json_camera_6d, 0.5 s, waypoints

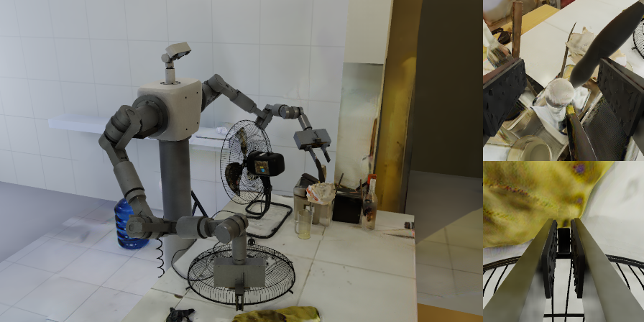R -6 485 1437, 0 94 34, -100 0 2, 9. L 384 -4 2042, 27 79 -56, -95 11 -30, 56. Camera 998, 0 -94 -34
{"right": {"position": [-0.006, 0.485, 1.437], "rotation": [-0.018, 0.341, -0.940, -1.000, -0.003, 0.018], "gripper": 0.009}, "left": {"position": [0.384, -0.004, 2.042], "rotation": [0.174, -0.607, -0.775, -0.948, 0.109, -0.298], "gripper": 0.056}}

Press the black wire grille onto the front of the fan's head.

{"right": {"position": [-0.035, 0.482, 1.447], "rotation": [0.103, 0.340, -0.935, -0.995, 0.035, -0.097], "gripper": 0.000}, "left": {"position": [0.383, 0.035, 2.058], "rotation": [0.173, -0.608, -0.774, -0.949, 0.109, -0.298], "gripper": 0.057}}
